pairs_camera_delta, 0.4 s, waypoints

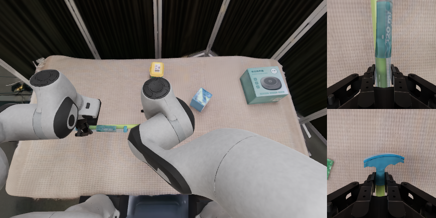R -23 66 736, -2 36 93, 4 93 -36, 16. L -306 78 730, -2 48 88, -2 88 -48, 25. Camera 853, 1 -36 -93

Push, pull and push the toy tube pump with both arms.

R: position x=+2 y=+1 z=+2 rotation rx=-0.2 ry=+0.2 rz=+0.3 grip=-15 | L: position x=+0 y=-1 z=+0 rotation rx=+0.2 ry=+0.3 rz=+0.0 grip=-25
